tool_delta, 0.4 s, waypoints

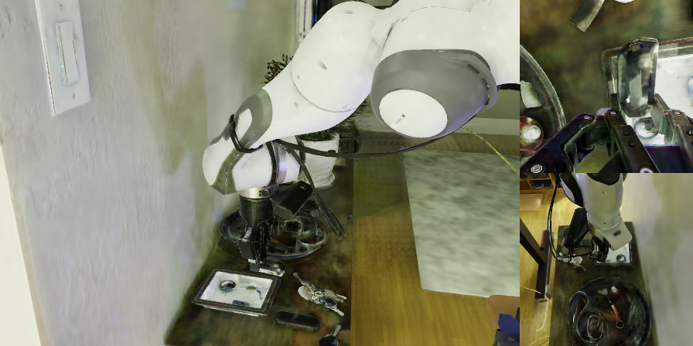R -3 551 909, 1 100 2, -40 2 -92, 33. Camera 622, 0 36 93, 100 0 0

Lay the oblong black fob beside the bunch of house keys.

R603377508498500519467
